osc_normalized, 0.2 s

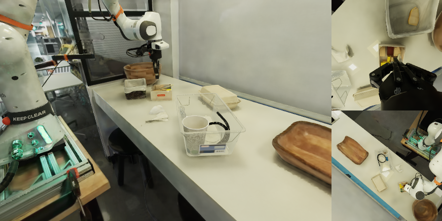R 639 111 137, 6 5 -100, 67 73 8, 3. Camera 19 -696 406, 57 69 -45, 75 -66 -6

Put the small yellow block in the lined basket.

[0.031, -0.097, -0.051, -0.032, 0.031, -0.033, 0.62]
